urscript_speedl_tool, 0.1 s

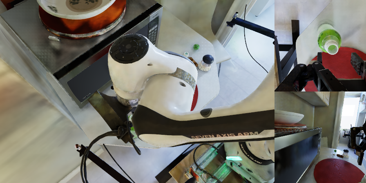R -14 580 208, -1 100 1, -64 -1 77, 56. Camera 826, 0 89 45, 100 0 0

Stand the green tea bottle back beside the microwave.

speedl(in_tool([0.000, -0.003, 0.004, 0.00, 0.00, 0.00]), a=5)
rq_move(93)
